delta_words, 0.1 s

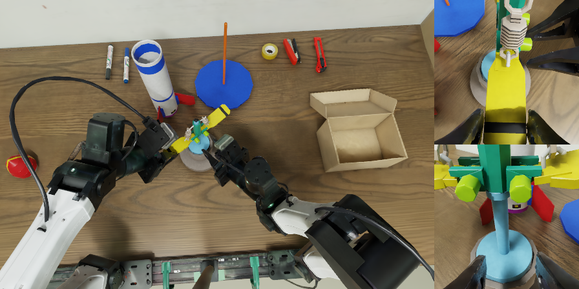R -18 707 247, -68 25 69, 71 0 70, 35. L -119 650 219, 59 70 41, 60 -4 -80, 29. Camera 835, 0 94 34, 100 0 0

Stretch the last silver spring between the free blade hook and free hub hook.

R left 7 away 2 ccw 1 close 1 L right 1 down 8 near 7 tipnear 3 ccw 9 tipleft 1 close 11
